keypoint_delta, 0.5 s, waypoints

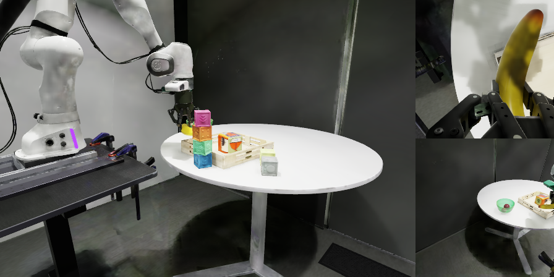R -98 245 1069, 2 100 5, 95 -3 32, 34. Camera 355, 0 26 97, 100 0 0

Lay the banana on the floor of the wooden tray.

R572509489527499518465502488
